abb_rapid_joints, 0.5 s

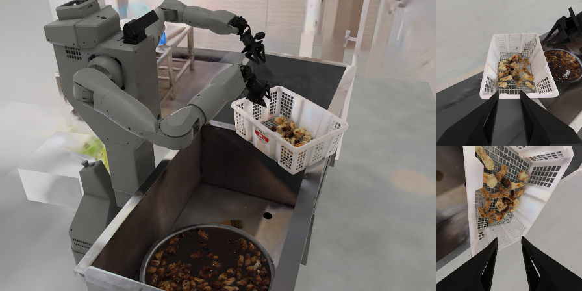R joints -81 -20 79 96 24 -8 66, 610 185 244, 43 44 -79, 23 80 56, 42. L joints 68 104 -66 -116 80 35 24, 511 447 313, 66 -43 -61, -55 -84 -1, 39. Camera 968 -1457 1149, -28 78 -56, 94 34 0
T_ROB_R: MoveAbsJ [-80.6,-19.8,78.9,96.5,24.4,-8.0,65.8], vmax, fine, tool0;
T_ROB_R: g_MoveTo 41.6;
T_ROB_L: MoveAbsJ [67.9,104.1,-66.0,-116.2,80.4,34.8,24.4], vmax, fine, tool0;
T_ROB_L: g_MoveTo 39.0;

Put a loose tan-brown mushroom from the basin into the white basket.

T_ROB_R: MoveAbsJ [-76.1,-29.6,78.9,105.2,23.5,-7.9,63.5], vmax, fine, tool0;
T_ROB_R: g_MoveTo 42.5;
T_ROB_L: g_MoveTo 40.1;
